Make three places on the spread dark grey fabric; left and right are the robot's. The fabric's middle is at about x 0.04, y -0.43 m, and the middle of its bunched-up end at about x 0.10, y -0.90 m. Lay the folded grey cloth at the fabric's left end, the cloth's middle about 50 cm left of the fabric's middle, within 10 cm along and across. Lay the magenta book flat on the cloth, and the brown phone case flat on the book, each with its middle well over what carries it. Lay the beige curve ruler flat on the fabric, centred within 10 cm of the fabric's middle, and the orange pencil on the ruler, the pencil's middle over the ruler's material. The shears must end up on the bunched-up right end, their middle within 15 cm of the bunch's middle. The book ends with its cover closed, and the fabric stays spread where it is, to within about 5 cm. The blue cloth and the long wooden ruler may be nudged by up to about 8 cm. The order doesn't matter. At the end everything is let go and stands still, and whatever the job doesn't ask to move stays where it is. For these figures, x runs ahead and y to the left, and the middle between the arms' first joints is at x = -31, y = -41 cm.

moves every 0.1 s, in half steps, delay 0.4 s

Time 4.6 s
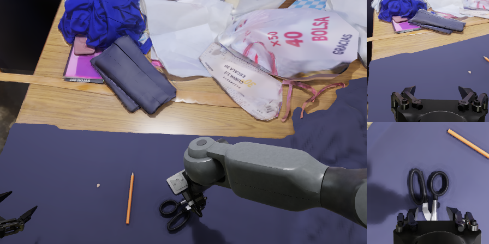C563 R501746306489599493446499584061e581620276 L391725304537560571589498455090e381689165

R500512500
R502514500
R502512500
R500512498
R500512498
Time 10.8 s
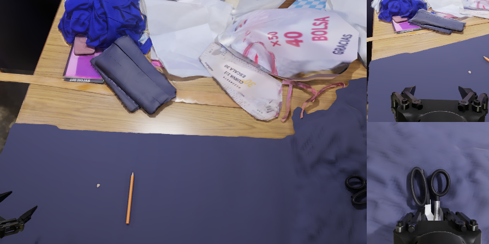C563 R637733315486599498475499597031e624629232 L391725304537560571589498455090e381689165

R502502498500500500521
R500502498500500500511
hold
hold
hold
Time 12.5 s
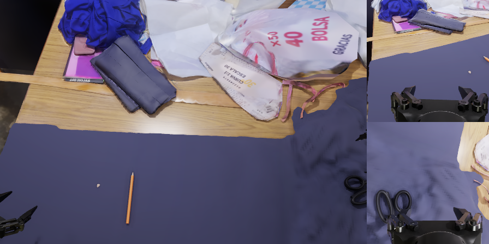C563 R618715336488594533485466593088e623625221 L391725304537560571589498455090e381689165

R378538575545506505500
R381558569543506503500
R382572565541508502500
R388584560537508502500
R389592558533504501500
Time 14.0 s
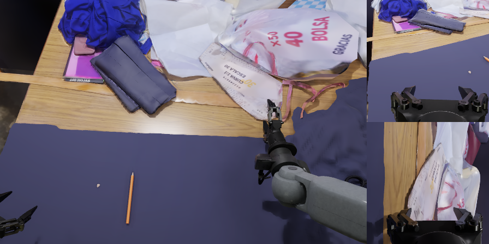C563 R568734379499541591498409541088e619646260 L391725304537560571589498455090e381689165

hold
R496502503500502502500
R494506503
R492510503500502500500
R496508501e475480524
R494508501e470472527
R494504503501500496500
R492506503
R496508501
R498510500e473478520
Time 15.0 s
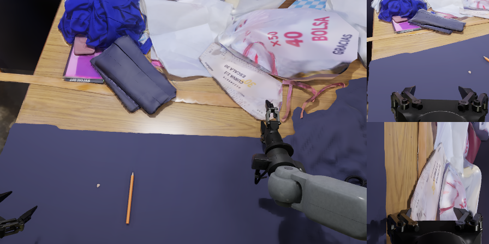C563 R566736379500541591501409541088e617646262 L391725304537560571589498455090e381689165

R500510500e465472524
R498508500
R498504502
R502506502
R502512500e472484518
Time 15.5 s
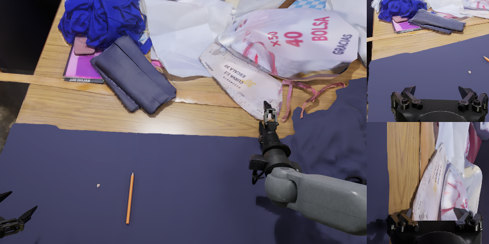C563 R565738379501540592500408540088e612643267 L391725304537560571589498455090e381689165

R500514498e467480523
R498506500
R500508500
R502512498
R502516498e476492518
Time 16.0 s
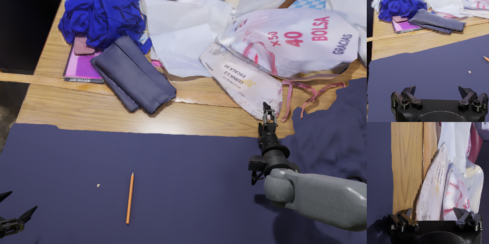C563 R565740380501540592500408540088e608641270 L391725304537560571589498455090e381689165

R500500500500500500500
R500500500500500500500
hold
hold
hold
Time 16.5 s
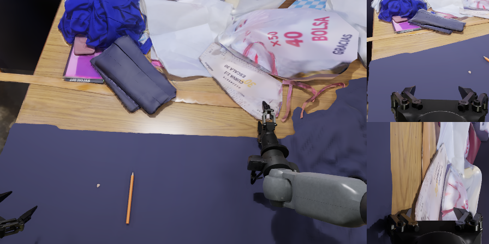C563 R565740381501538592500408538088e604639273 L391725304537560571589498455090e381689165

Re511508494
R502502514
R503502530498500500500e478492516
R504502540e467486521
R502500540497500496500
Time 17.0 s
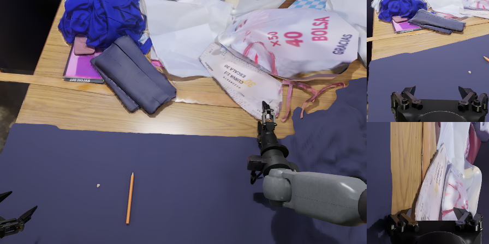C563 R565740381501538592500408538088e602638274 L391725304537560571589498455090e381689165

R502500538
R500500538496500499500
R500500524
R500500510
hold
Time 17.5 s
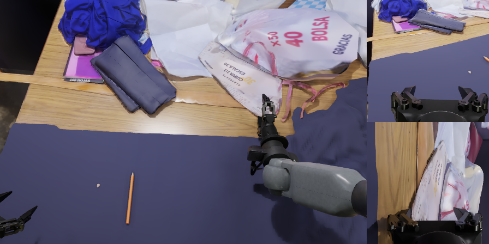C563 R566740388501539592500408539088e599637276 L391725304537560571589498455090e381689165

hold
R497494496506500499460
R499488492512500500460
R498488488514500500460
R502490486512500500460
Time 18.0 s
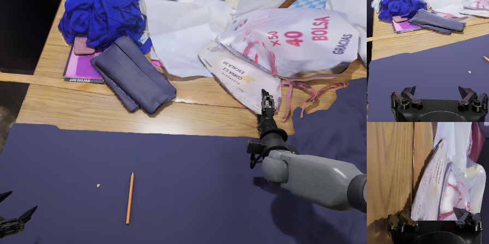C563 R566740392501541591500409541088e597637277 L391725304537560571589498455090e381689165

R500490486512500500460
R500490486512500500464e497508507
R498490486512500500480e493508509
R498492486512500498495
R498494484512500498500
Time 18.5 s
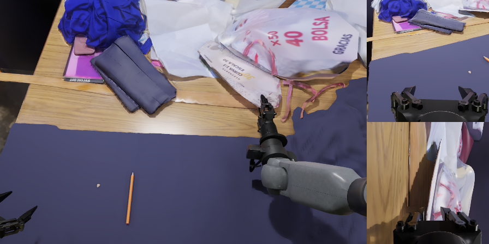C563 R566737390502531595500405531028e599640278 L391725304537560571589498455090e381689165

R499492482514500500500
R499478482516500500496
R501470480514500500496e500500500
R499460478512498500496e499488496
R499456480512498498496
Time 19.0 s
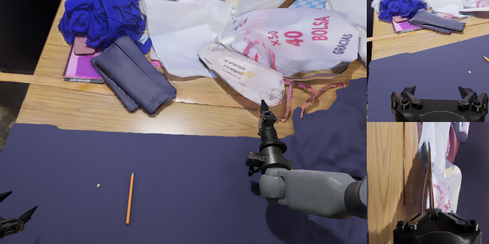C563 R566733387502519598500402519004e599642279 L391725304537560571589498455090e381689165

R496468488508500499496
R499486496
R500494500
R500492502
R500492502
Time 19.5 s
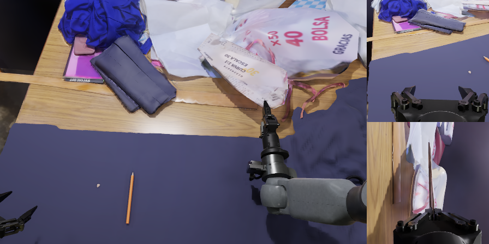C563 R566725382502508600499400508004e600643278 L391725304537560571589498455090e381689165

R500492502
R500494500
hold
hold
hold
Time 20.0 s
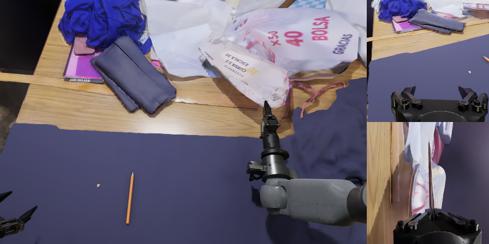C563 R566724382502508600499400508004e600642277 L391725304537560571589498455090e381689165

hold
R493496471500482500496
R489494439498466498496
R503498417493460495496
R506492410493456495496
R508488410493456495496
R509488412495456493496e546464418
R505490412495456493496e552476415
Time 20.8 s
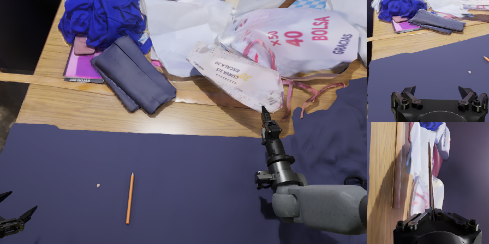C563 R562723374484508598498400508004e603638272 L391725304537560571589498455090e381689165

R513486415495458497496
R510490418495456497496
R506494418497456494496e581532382
R508496422497458496496e578546391
R509496426500458500496
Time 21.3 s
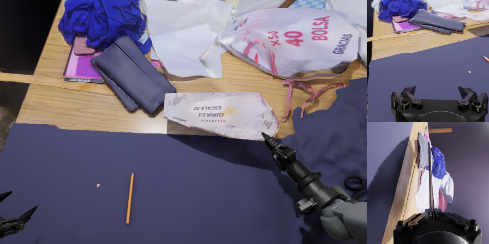C563 R557721347440515579489401511004e613629253 L391725304537560571589498455090e381689165

R505510426498458498496
R500522423495456497496
R500534447495470495496e519536495
R504542475497486494496e521538493
R503524491
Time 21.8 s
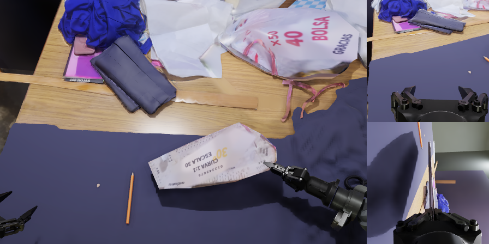C563 R555722326415520549482402509004e624633238 L391725304537560571589498455090e381689165

R502510498
hold
hold
hold
hold
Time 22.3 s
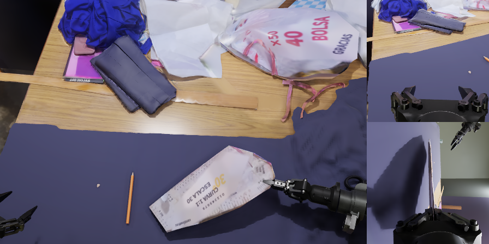C563 R555728316408524532477403507004e626638238 L391725304537560571589498455090e381689165

R500518500497500492540
R500532500494500485540
R498538498493500479539
R496536499493498479519
R493536497493498481507e494488501
R496538499493498481500e497494496
R513522492496500486500
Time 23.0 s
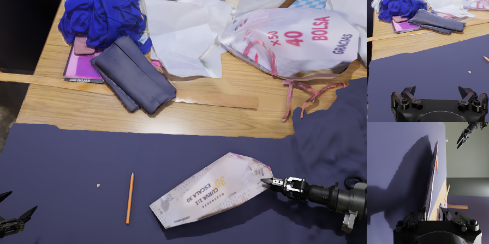C563 R555733317411533532469406510042e625637239 L391725304537560571589498455090e381689165

R532514487497500490500
R548504483
R556492483500500500500e517510463
R553458492503500508500e527518437
R547428501506502513500
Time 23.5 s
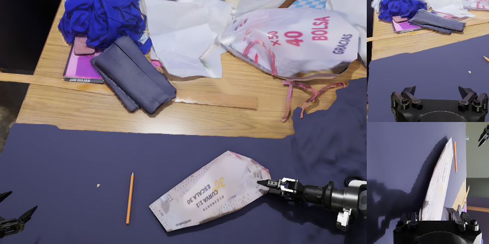C563 R556741316416546529457411514049e624634238 L391725304537560571589498455090e381689165

R562412521508504515500
R580410534511504519500
R585442529505502509500
R572464521501502506500
R538484510
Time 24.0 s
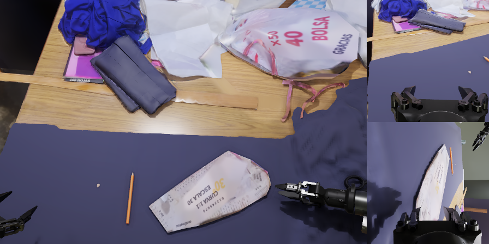C563 R569728313412538529464407512049e628637229 L391725304537560571589498455090e381689165

R514504502495502497500
R501504496
hold
hold
hold
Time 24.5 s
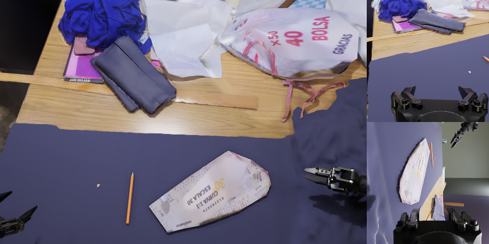C563 R582718318409529531472404508049e626636235 L391725304537560571589498455090e381689166

R500502500500500500500 L524498527505504505466
L549498553510506511466
L581496579515512516475e453480552
L593496591519514517492e440468570
L603500591517518518500
L601500592517516518500
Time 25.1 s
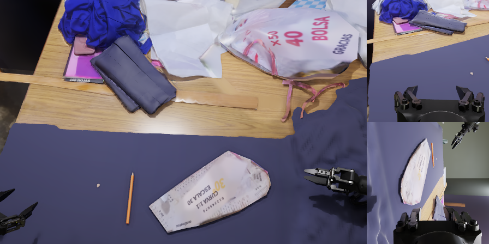C563 R582718318410530530471405509049e626635235 L393725307535560572589502455072e379689168

L600496596517514522500
L601500594516514522500e442458638
L603502591514512528500e452446659
L602512585513510532500
L606516581512508539500
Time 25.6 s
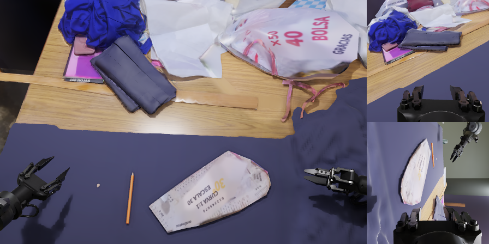C563 R582718318409530530471405508049e626636235 L416723334533553578581527448056e364684194

L605520579509506545500
L607524575506502554500
L604526573507498558500
L590522569508494566500
L585524566508492566500e759344697
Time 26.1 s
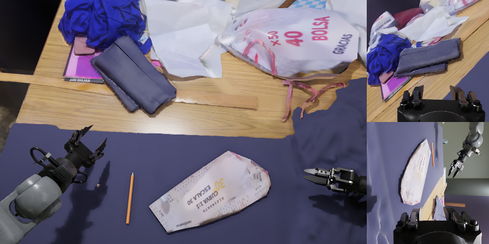C563 R582718318409530530471405508049e626636235 L442724357522551583564557448056e364667240

L587522567508492564500e792384645
L586520572508492564500
L563528565508494541500
L539540555507498521500e634520526
L503534530501496508500e562514511
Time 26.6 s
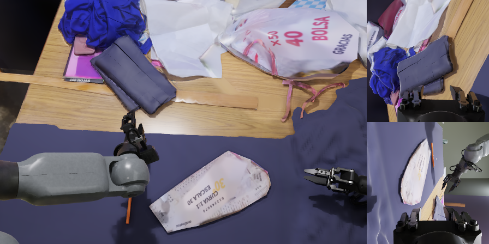C563 R582718318409530530471405508049e626636235 L465731371492552585532582453056e400639290

L502508512
L495500505
hold
hold
hold
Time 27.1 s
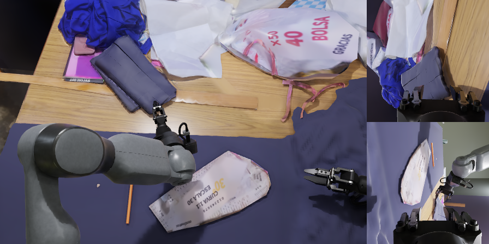C563 R582718318409530530471405508049e626636235 L477738383477544587512590457056e442633302

hold
L498504500492500499500
L498508502483500497500
L499498508483500495500
L500494512485500494500e511464480
L498496510483500497500e515464481
L498496510483500497500
L498496510491500497500
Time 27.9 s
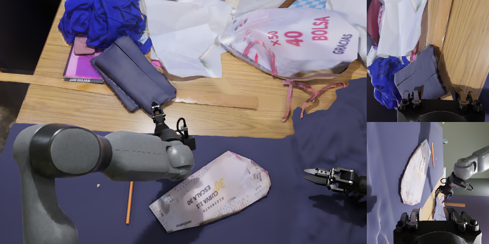C563 R582718318409530530471405508049e626636235 L476741383478554581514584448056e441631301

L497498509495498497500e515484492
L498504502494500499500e523484490
L499500506494500499500
L497502507494500499500
L499500506
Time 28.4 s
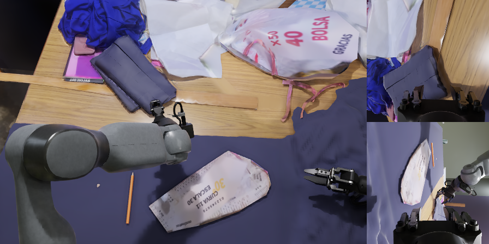C563 R582718318409530530471405508049e626636235 L476742384480564574517577439056e442626299

L497500505
L498504502e514496498
L498508500e516498498
L500508500
hold
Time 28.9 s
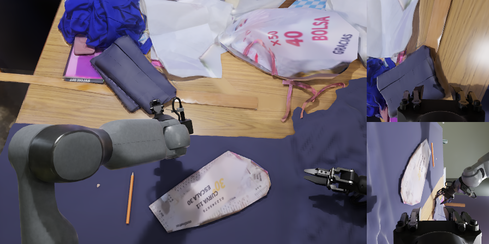C563 R582718318409530530471405508049e626636235 L476743384481567571517574435056e444625298

L500506502
L500508500
L500510500
L500500500
L500500500
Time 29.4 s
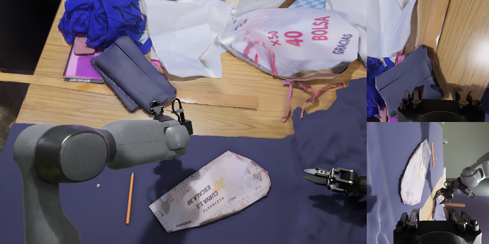C563 R582718318409530530471405508049e626636235 L476745385481567571517574435056e446625298

L500500498
hold
hold
L496500511
L491500522
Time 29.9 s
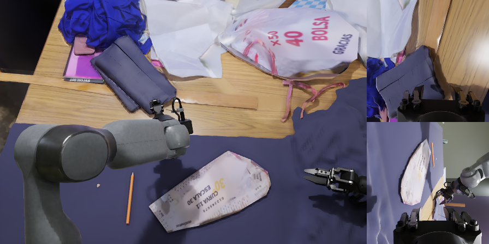C563 R582718318409530530471405508049e626636235 L476745385481567572518574435056e446625298

L488500530
L488500530
L493500519
L495500509
hold
hold
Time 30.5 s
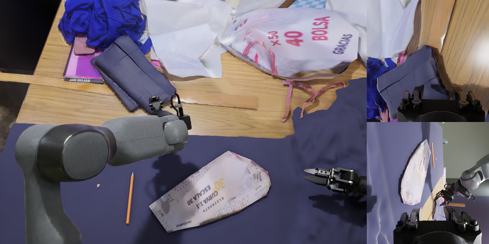C563 R582718318409530530471405508049e626636235 L475745389481568571517574435056e446626298

hold
L498506502502500500460
L499510504500500500460
L498510502500500500460
L499508504500500500472
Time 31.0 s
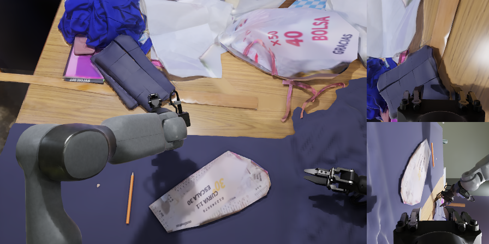C563 R582718318409530530471405508049e626636235 L474745391481567571517574435056e446627299

L498510498498500500477
L497510496498500500479
L497510494498500500480
L497510494498500500480
L497510494
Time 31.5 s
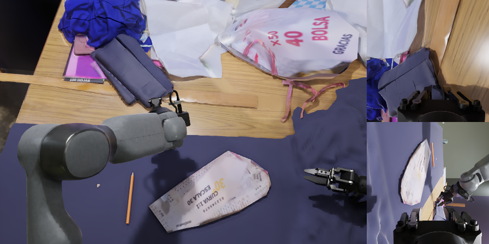C563 R582718318409530530471405508049e626636235 L474745392481566572517575436022e446628299

L497510494
L499510494
L499510492
L497478492500500502490
L497448494504500501490
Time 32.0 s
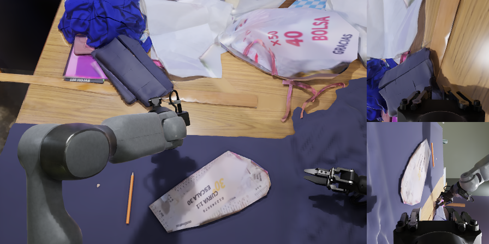C563 R582718318409530530471405508049e626636235 L474745393481566572517575436022e446627299

L493410497508504501481
L490388498510506502491
L475372496512514502491
L466366491512522502491
L454366489510524500491
L453366487510526500491
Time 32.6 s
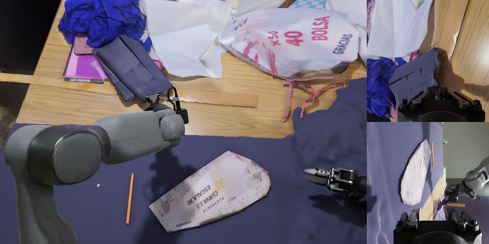C563 R582718318409530530471405508049e626636235 L473734392481564575516577438011e443620294

L441368485512526500491
L430372480512526500491
L406398470510526500491
L391418462508528501491
L373456453504524499491e374518394
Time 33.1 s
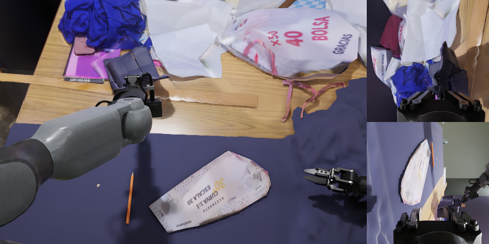C563 R582718318409530530471405508049e626636235 L464702390498556583502583444010e427602273

L369476451504522499491e376538402
L369498449502520498491
L367502450502518498491
L365504452502518498491
L363502454502518500491e426560426
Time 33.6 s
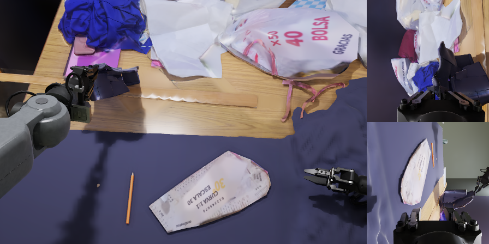C563 R582718318409530530471405508049e626636235 L439682382519551584488586451010e402598246

L372508445502514500491e436558427
L385510435502512498491
L413520418502510498491
L430528412502506500491
L459536403e493524416
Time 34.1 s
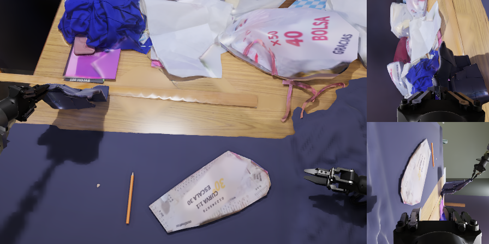C563 R582718318409530530471405508049e626636235 L408686367535552578478586453010e381610227

L474540399500502500491e501522415
L484546399
L485554401498502498491
L487564405
L488566411498500498491
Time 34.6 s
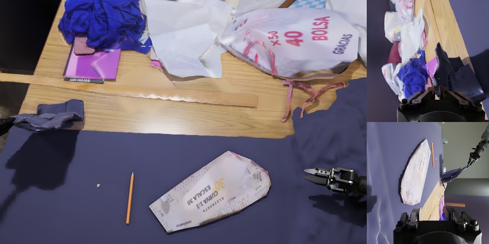C563 R582718318409530530471405508049e626636235 L389695343541552575474585455010e376618207

L493570414498502498491
L493572416
L493574416
L491576416498500500491
L492570422e503500493
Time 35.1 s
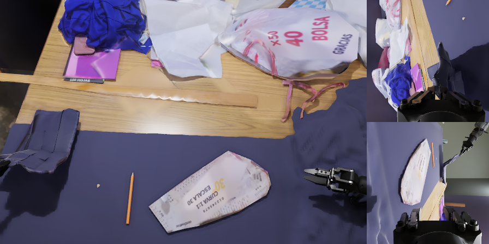C563 R582718318409530530471405508049e626636235 L385710321542554573473584454010e379620194

L493566426e501494506
L494558432
L495548442
L495536454
L495534456e494496515
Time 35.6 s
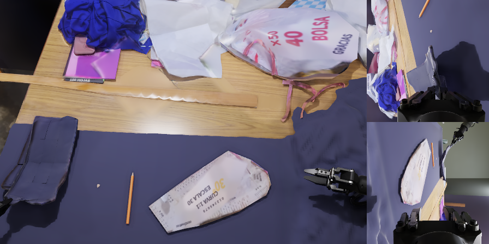C563 R582718318409530530471405508049e626636235 L382728301543554572471584454010e379624188

L496518476e495492519
L497508490
hold
hold
hold
